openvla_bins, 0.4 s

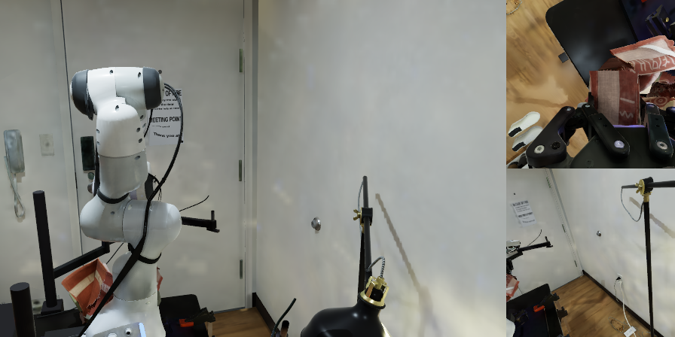R -351 324 1599, 5 100 -2, -28 0 -96, 54. Camera 850, 0 -96 -26

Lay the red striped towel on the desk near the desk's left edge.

128 128 128 128 128 128 193
